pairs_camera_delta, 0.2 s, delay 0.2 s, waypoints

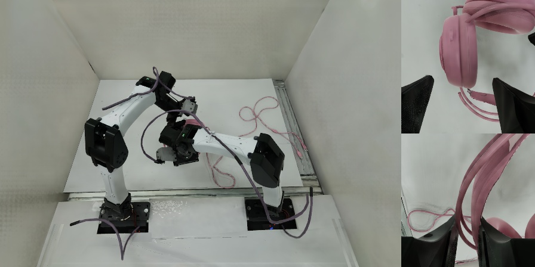R -39 104 813, -13 38 91, -23 -91 35, 20. L -70 -49 819, 66 47 59, -24 87 -43, 79. Camera 857, 0 -51 -86

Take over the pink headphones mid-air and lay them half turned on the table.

R: position x=+0 y=+1 z=+2 rotation rx=-0.7 ry=+0.4 rz=-0.2 grip=-20 | L: position x=+18 y=+5 z=+16 rotation rx=+0.5 ry=-0.4 rz=-1.8 grip=-1
